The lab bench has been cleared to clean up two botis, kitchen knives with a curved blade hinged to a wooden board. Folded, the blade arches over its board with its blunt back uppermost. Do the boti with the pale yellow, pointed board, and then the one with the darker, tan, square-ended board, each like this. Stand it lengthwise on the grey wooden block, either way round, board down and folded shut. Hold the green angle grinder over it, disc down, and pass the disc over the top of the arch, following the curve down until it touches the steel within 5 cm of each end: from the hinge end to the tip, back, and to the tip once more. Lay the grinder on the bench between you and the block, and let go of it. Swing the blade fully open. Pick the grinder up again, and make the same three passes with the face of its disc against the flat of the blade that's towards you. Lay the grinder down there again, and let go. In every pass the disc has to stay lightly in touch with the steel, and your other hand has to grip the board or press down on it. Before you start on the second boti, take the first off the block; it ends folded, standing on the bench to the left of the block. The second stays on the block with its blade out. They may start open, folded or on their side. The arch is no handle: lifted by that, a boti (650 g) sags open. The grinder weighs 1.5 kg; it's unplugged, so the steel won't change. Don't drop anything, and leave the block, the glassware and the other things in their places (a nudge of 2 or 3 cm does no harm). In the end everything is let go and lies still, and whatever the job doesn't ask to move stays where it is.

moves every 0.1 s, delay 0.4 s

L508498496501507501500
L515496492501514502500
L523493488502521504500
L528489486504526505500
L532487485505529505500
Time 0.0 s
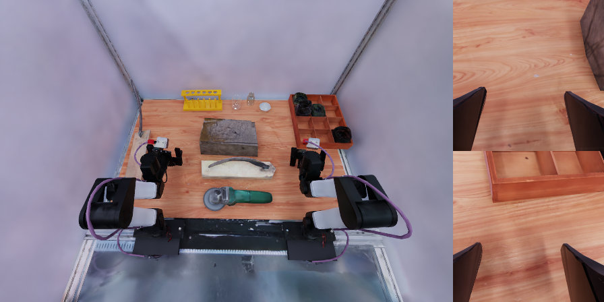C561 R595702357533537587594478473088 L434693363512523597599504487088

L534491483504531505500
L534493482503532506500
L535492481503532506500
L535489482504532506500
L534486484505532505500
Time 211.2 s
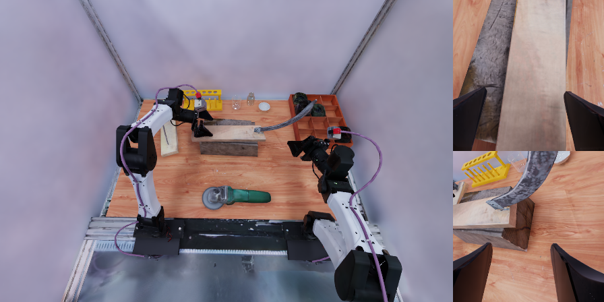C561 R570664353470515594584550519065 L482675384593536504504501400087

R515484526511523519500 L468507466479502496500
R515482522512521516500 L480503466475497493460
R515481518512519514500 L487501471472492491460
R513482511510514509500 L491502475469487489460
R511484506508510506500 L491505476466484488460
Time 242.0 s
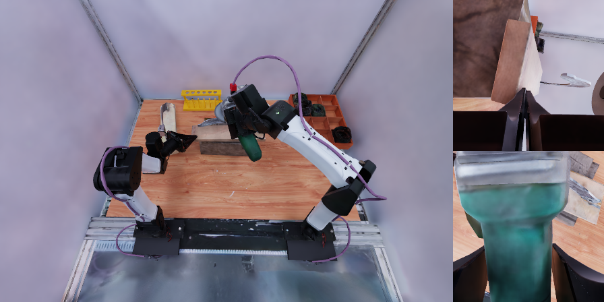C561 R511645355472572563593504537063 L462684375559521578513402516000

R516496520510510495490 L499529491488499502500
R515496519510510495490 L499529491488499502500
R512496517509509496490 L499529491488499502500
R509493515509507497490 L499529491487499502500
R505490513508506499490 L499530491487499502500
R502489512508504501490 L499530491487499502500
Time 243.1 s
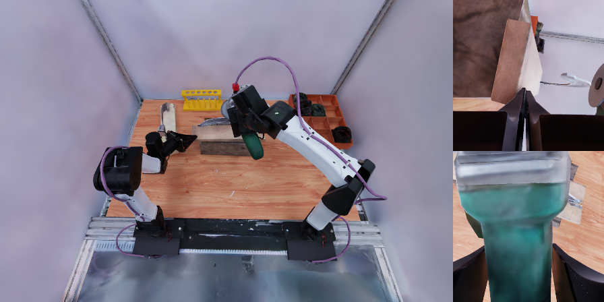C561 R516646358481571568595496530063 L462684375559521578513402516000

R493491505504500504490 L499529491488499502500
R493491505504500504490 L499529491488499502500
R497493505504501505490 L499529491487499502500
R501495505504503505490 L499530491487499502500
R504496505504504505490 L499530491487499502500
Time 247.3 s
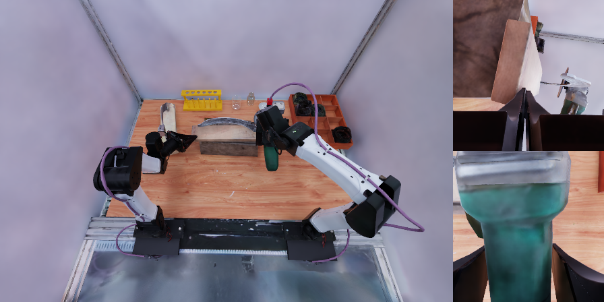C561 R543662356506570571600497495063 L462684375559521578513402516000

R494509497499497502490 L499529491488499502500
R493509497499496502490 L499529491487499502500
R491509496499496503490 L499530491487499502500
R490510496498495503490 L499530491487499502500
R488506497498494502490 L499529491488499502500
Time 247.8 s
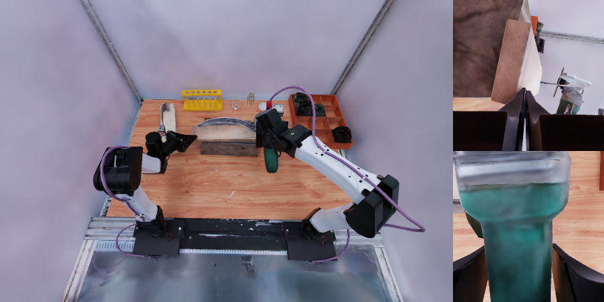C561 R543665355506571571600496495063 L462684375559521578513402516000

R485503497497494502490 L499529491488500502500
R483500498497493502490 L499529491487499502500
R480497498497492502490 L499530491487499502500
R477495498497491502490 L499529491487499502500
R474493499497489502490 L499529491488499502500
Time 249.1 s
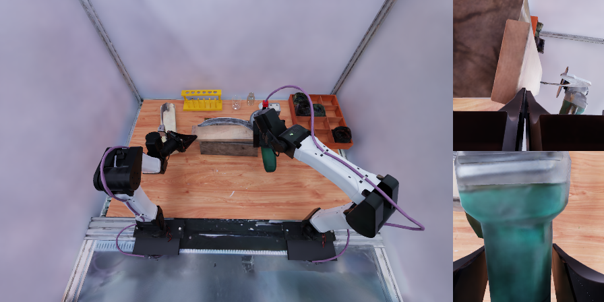C561 R539663356502569572600497501063 L462684375559521578513402516000

R469497498495488502490 L499529491487499502500
R468498498495488502490 L500530491487500502500
R468499498495487502490 L499529491487500502500
R467499497495487502490 L499529491488500502500
R465500497495486502490 L499529491488500502500
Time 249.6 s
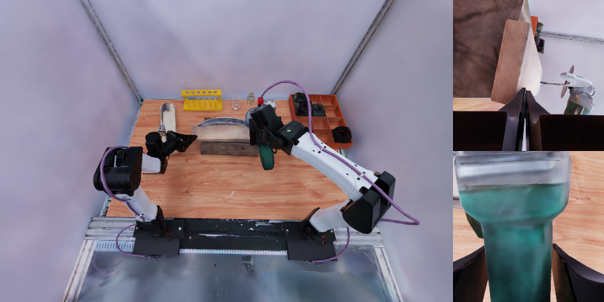C561 R535660357499569572600496506063 L462684375558521578513402516000

R465500497495487502490 L499529491488499502500
R466500497495487502490 L499529491487499502500
R468500497494487502490 L499529491487499502500
R472501496494488502490 L499529491487500502500
R472501497495489502490 L499529491488500502500
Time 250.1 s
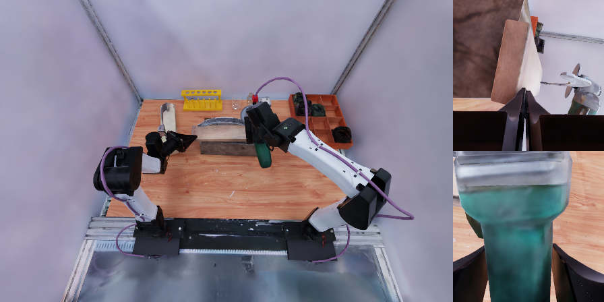C561 R531658358495569572599496511063 L462684375558521578513402516000

R471502497495488502490 L500529491488500502500
R469502497496488502490 L499529491488500502500
R467501498496487503490 L499529491487499502500
R465501498496487503490 L499529491487500502500
R464501499496487504490 L499529491487499502500
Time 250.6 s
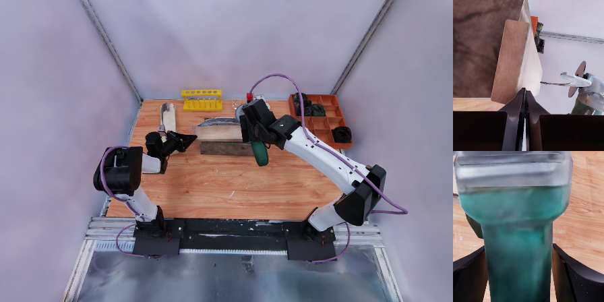C561 R527657359491569571599496517063 L462684375558521578513402516000

R462501499496486504490 L500529491488500502500
R463500499497487505490 L499529491488500502500
R465499500497487505490 L499529491488500502500
R465498501498487505490 L499529491487500502500
R465498502498488505490 L499529491487499502500
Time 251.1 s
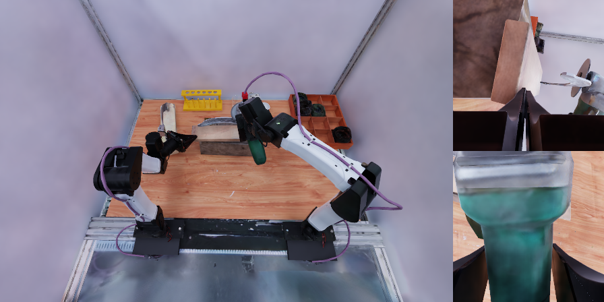C561 R523656360488570571598495521063 L462684375558521578513402516000

R463498501498488505490 L499529491487499502500
R462498501498487505490 L499529491488499502500
R462498500498487505490 L500529491488500502500
R462498500498487506490 L500529491488500502500
R462498499498487506490 L500529491487500502500
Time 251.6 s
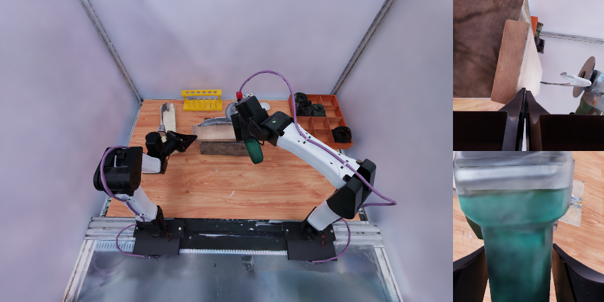C561 R519656361484570569596496527063 L462684375558521578513402516000

R462498499498487506490 L499530491487500502500
R461498499498487506490 L499529491487500502500
R460498499498487506490 L499529491488500502500
R460498499498487506490 L499529491488500502500
R463498499498488506490 L499529491488499502500
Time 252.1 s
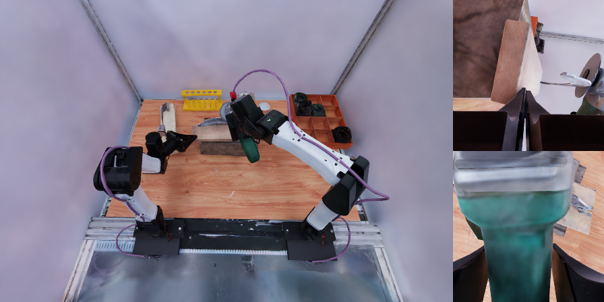C561 R514657361480570568595496532063 L462684375558521578513402516000

R464499497498488506490 L499529491487499502500
R464499496498488506490 L499529491487499502500
R462500495497487506490 L499529491487500502500
R459501495497486506490 L499529491488500502500
R458501494496486506490 L500529491488500502500
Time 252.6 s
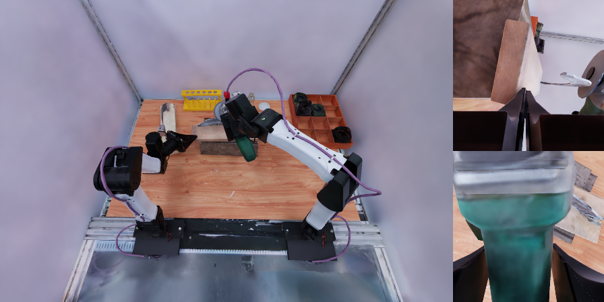C561 R509657362477571567593495537063 L462684375558521578513402516000

R459502493496486506490 L499529491488500502500
R459503492495486506490 L499529491487499502500
R460504491495486505490 L499529491487499502500
R462504490495487505490 L499529491487499502500
R462505490495487505490 L499529491488500502500
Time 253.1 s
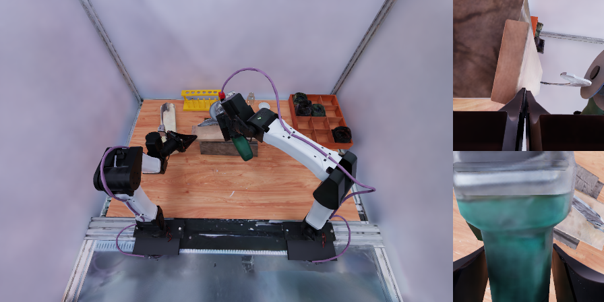C561 R505657363474570566591495541063 L462684375558521578513402516000

R463505490495487505490 L499529491488500502500
R462505490494486505490 L500529491488500502500
R460505490494486505490 L499529491487500502500
R460505490494486505490 L499529491487499502500
R462505489494486505490 L499529491487500502500
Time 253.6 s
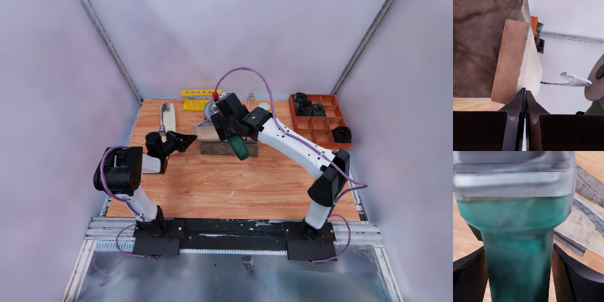C561 R500657363471570565589494545063 L462684375558521578513402516000

R465504488494487505490 L499529491488500502500
R466503488494487504490 L500529491488500502500
R467503488494487504490 L499529491487499502500
R466503489495487505490 L499529491487499502500
R467503489495487505490 L499529491487500502500
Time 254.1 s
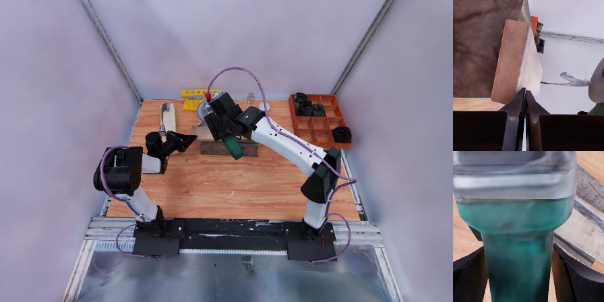C561 R494657364467570563586495551063 L462684375558521578513402516000

R467502489496488505490 L500529491488500502500
R466502491496488506490 L499529491488500502500
R466501491496488506490 L499529491488500502500
R466500491497488507490 L499529491487500502500
R465499492497488507490 L499529491487499502500
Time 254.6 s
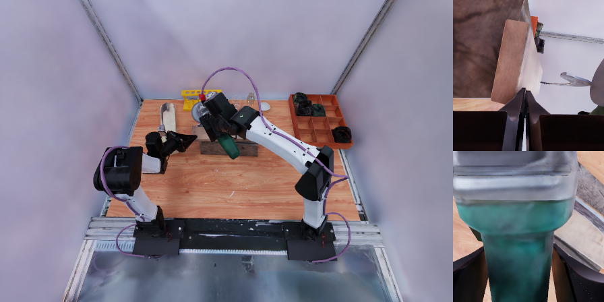C561 R489658364464571561583495555063 L462684375558521578513402516000

R465498492497488507490 L499529491487499502500
R464498493498488507490 L499529491488499502500
R467496492498488507490 L499529491488500502500
R468496491498489508490 L500529491488500502500
R469496491498489508490 L499529491487500502500
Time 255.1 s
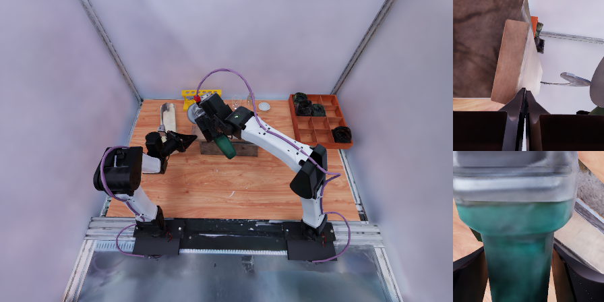C561 R485660364462571559581495558063 L462684375558521578513402516000

R468496493498489508490 L499529491487500502500
R468496493498489508490 L499529491487500502500
R474492494498491508490 L499529491487499502500
R481488493498494508490 L499529491488499502500
R487484493498496507490 L499529491488499502500
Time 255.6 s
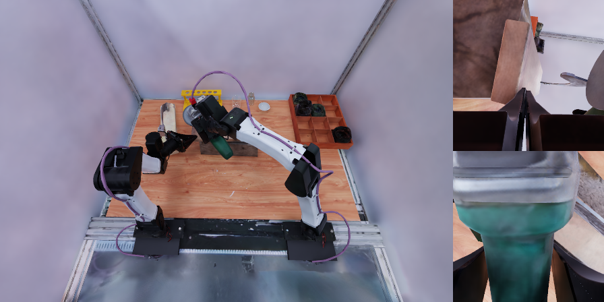C561 R481663365460572557579494561063 L462684375558521578513402516000

R491482494498497507490 L499529491488500502500
R495481495499498506490 L500529491487500502500
R498479495499500506490 L500530491487500502500
R501478496499501505490 L499529491487500502500
R504476496499502505490 L499529491488500502500
R504476496499502505490 L499529491488500502500
R507475494498503505490 L499529491488499502500
R511474494498504504490 L499529491487499502500
R515472493498504504490 L499529491487499502500
R518471493498505503490 L499529491487500502500
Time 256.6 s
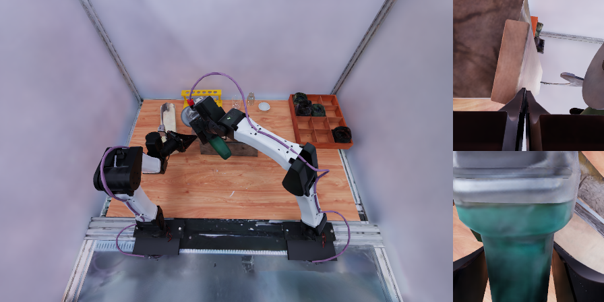C561 R479665365460572557578495563063 L462684375558521578513402516000

R522471492498506503490 L499529491487500502500
R526469492498507503490 L500529491487500502500
R529468491498507502490 L499529491487500502500
R532468491498507502490 L499529491488499502500
R533470493499508502490 L499529491487499502500
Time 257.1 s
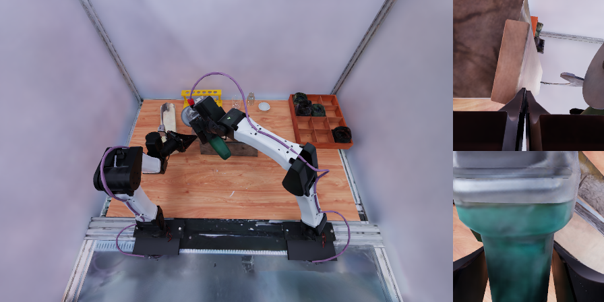C561 R479665365460572557579496562063 L462684375558521578513402516000

R533472495500508503490 L499529491488499502500
R532475496500508503490 L499529491487499502500
R530478496500508503490 L499529491487499502500
R527479497500508504490 L499529491487499502500
R524480496500507505490 L499529491487499502500
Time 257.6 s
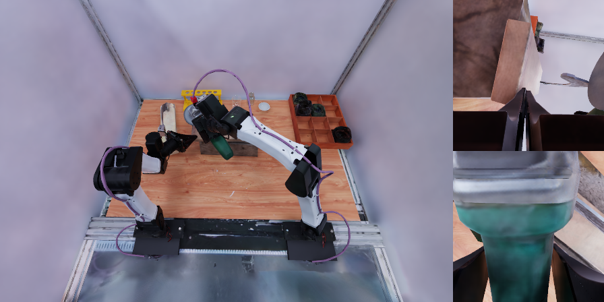C561 R483661364462572558581496559063 L462683375559520578513402516000

R523481494500507505490 L499529491487499502500
R523482495500506505490 L499529491488499502500
R523484496500507504490 L499529491487499502500
R523485497500507504490 L499529491487499502500
R523487497500507504490 L499529491487499502500
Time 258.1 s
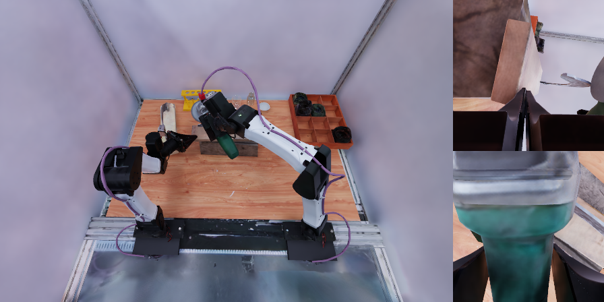C561 R490659364466572561585495553063 L462683375559520578513402516000

R523488496500506504490 L499529491487499502500
R522489496500506504490 L499529491487499502500
R522489497500506504490 L499529491487499502500
R521490498500506503490 L499529491487499502500
R519490498500506503490 L499529491487499502500
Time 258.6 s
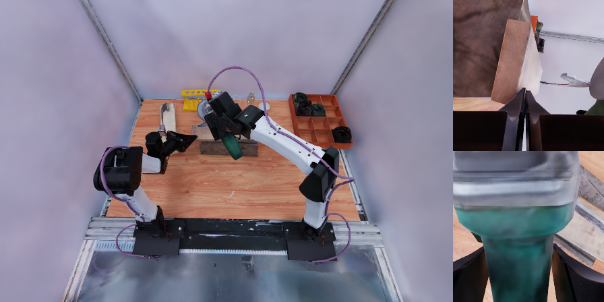C561 R496658364469571563588496548063 L462683375559520578513402516000

R519491498500506503490 L499529491487499502500
R520492497500506503490 L499529491487499502500
R521492496500506503490 L499529491487499502500
R522493497500507503490 L499529491487499502500
R522493498500507503490 L499529491487499502500
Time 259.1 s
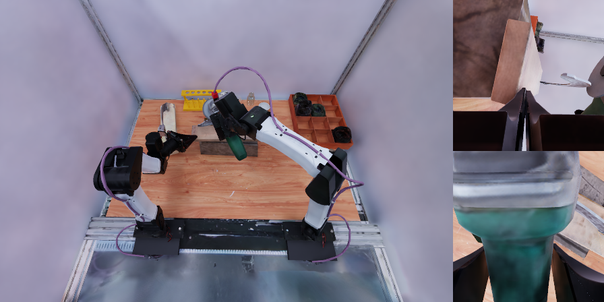C561 R500657364472571564590495544063 L462683375559520578513402516000

R521493498500507503490 L499529491487499502500
R520493497500506503490 L499529491487499502500
R519493497500506503490 L499529491487499502500
R518494497500506503490 L499529491487499502500
R518494496500506503490 L499529491487499502500
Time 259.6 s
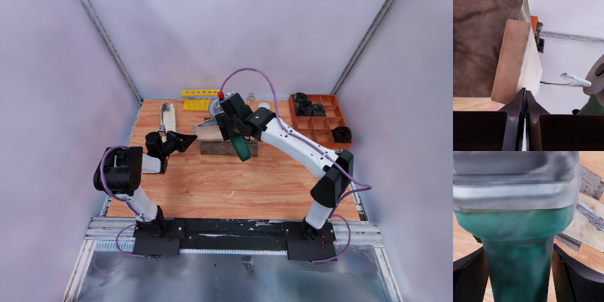C561 R505658363475571566592495540063 L462683375559520578513402516000

R518495496500506503490 L499529491487499502500
R518496495500507503490 L499529491487500502500
R519496495501507503490 L499529491487499502500
R518496495501507503490 L499529491487499502500
R518497495501507502490 L499529491487499502500
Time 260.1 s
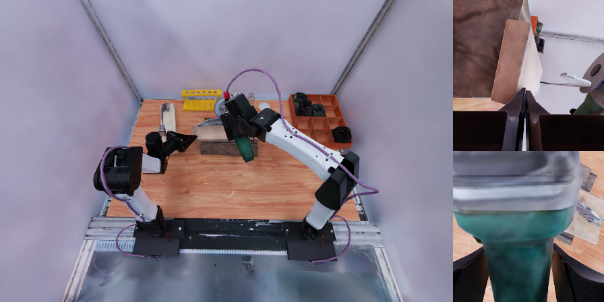C561 R510658363479572567593495535063 L462684375559520578513402516000

R518497496501507502490 L499529491487500502500
R518497496501508502490 L499529491487500502500
R518497496501508502490 L499529491487499502500
R515496497501507502490 L499529491487499502500
R515497498501507502490 L499529491487499502500
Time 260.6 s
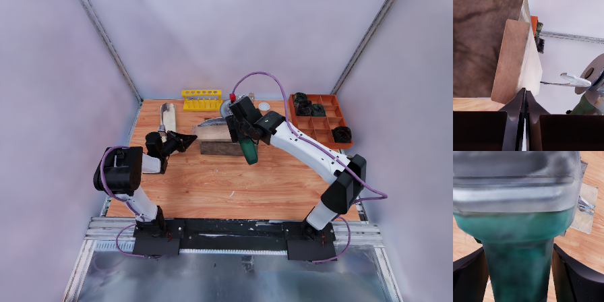C561 R515660361482572567595494531063 L462684375559520578513402516000

R516497497501507502490 L499529491487500502500
R519498496501507502490 L499529491487500502500
R521499496501508502490 L499529491487500502500
R521499496501508501490 L499529491487499502500
R520499497501508501490 L499529491487499502500
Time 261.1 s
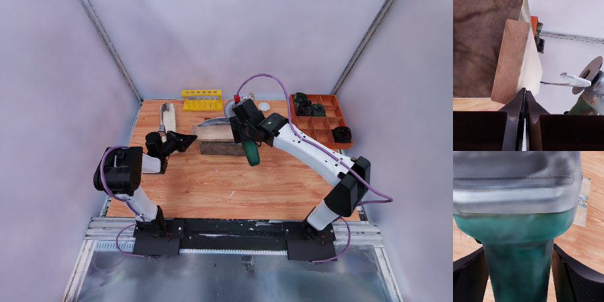C561 R518660360486572568596495526063 L462684375559520578513402516000

R519499497501508501490 L499529491487499502500
R519500497501508501490 L499529491487500502500
R518500497501508501490 L499529491487500502500
R519501497501508501490 L499529491487500502500
R519502497501508500490 L499529491487499502500
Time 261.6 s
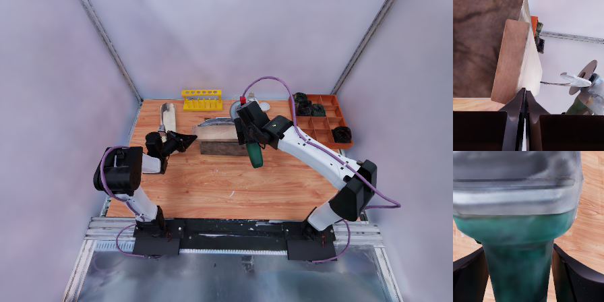C561 R523661359489572569598495521063 L462684375559520578513402516000

R519503497501508500490 L499529491487499502500
R518503497501508500490 L499529491487499502500
R518504497501508501490 L499529491487500502500
R518504497501508501490 L499529491487500502500
R518504497501508501490 L499529491487500502500
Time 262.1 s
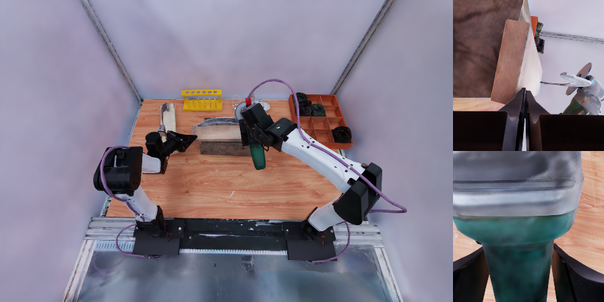C561 R527663358493572569599495516063 L462684375559520578513402516000

R519504498501508500490 L499529491487499502500
R516503498502507500490 L499529491487499502500
R515504499502507500490 L499529491488499502500
R515505499502507500490 L499529491488500502500
R516506499502508501490 L499529491487500502500
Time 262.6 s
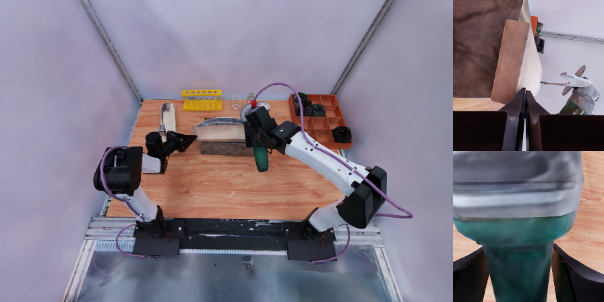C561 R532665357497572569599495510063 L462684375559520578513402516000

R516506499502508501490 L499529491487500502500
R517506499502508501490 L499529491487499502500
R516505499502508501490 L499529491487499502500
R515505500502507501490 L499529491487499502500
R515504500502507501490 L499529491487500502500
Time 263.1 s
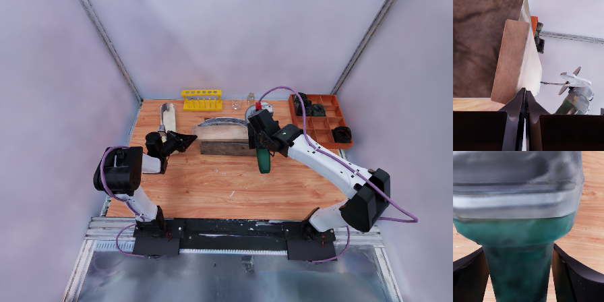C561 R536667356500572570600495505063 L462684375559520578513402516000

R514505500503507501490 L499529491487500502500
R514505500503507501490 L499529491487500502500
R514506500503507501490 L499529491487499502500
R511503502503506501490 L499529491488499502500
R506498502502504501490 L499529491488499502500
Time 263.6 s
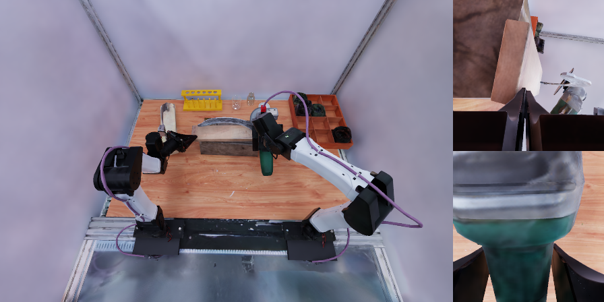C561 R540670355503572569600495500063 L462684375559520578513402516000

R500492503502502501490 L499529491487500502500
R496488503502500501490 L499529491487500502500
R493485502502499502490 L499529491487500502500
R490482502502498502490 L499529491487499502500
R489480503502497502490 L499529491488499502500
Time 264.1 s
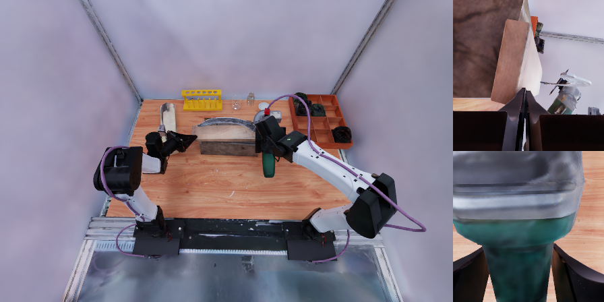C561 R543673354506572569600495497063 L462684375559520578513402516000

R486477503501496503490 L499529491487499502500
R484476502501495503490 L499529491487500502500
R482478501500494503490 L499529491487500502500
R484484499499494502490 L499529491487500502500
R483488498498493501490 L499529491487499502500
R482489498497493501490 L499529491487499502500
R480489499497492501490 L499529491487499502500
